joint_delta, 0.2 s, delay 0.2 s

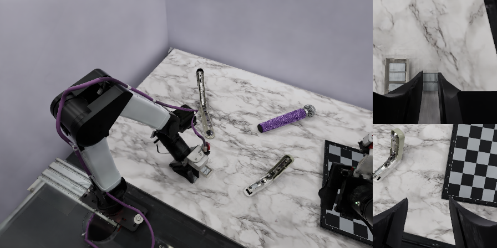R joints 25 50 49 -42 8 7, 234 -209 195, 71 20 -68, 27 -96 1, 59. L joints -17 94 38 -31 52 83, 193 132 19, -19 -77 -61, -98 21 4, 21. Camera -111 -6 726, 54 29 -79, 47 -88 -1

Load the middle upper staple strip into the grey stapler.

R500500500500500500501 L499462499506496500494
